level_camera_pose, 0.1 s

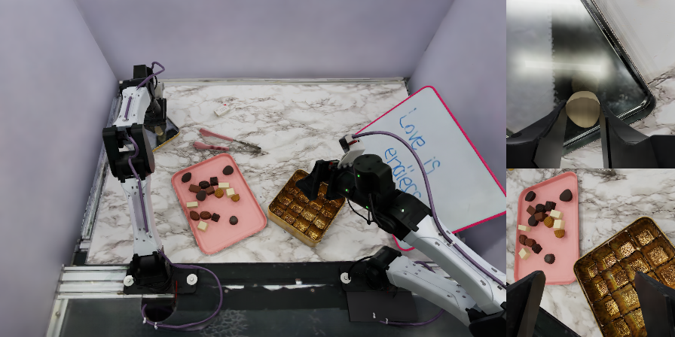R 159 744 389, -55 45 70, 82 43 37, 88. L -338 923 693, -4 95 31, 100 2 8, 31. Camera 953, 0 87 50, 100 0 0
R540686347445545570582543537088 L416731423496595531600502508031

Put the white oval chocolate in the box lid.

L416731424497595532600501506020
